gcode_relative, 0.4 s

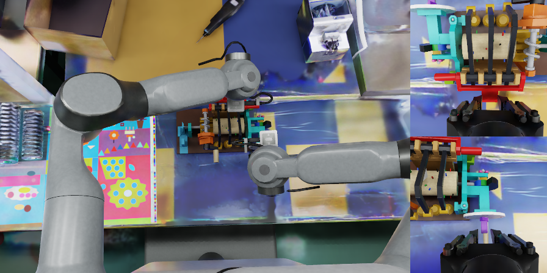R 360 -160 87, 29 -11 -95, 1 -99 12, 25. L 547 -57 115, 23 0 -97, -1 100 0, 30. Camera 136 23 1135, 26 -1 -96, -3 -100 0

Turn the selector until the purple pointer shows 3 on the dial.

T1 G91 G1 X3.1 Y-1.3 Z-11.4 A0.5 B0.3 C0.0 S26.3
T2 G91 G1 X0.0 Y0.0 Z0.0 A0.0 B0.0 C0.0 S0.0
